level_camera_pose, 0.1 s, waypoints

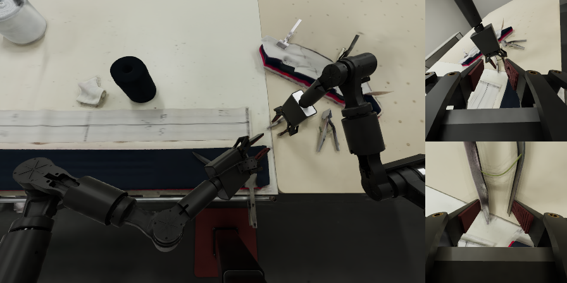R 306 723 284, 0 100 1, 43 1 -90, 62. L 165 529 151, 68 43 59, 43 41 -80, 43. Camera 742, 2 96 29, 100 -2 0
R577681321500600501543501410062 L541632288568543559543541420043

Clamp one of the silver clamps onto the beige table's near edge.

R577678321500600500542500409017 L541632288569543559543541420044
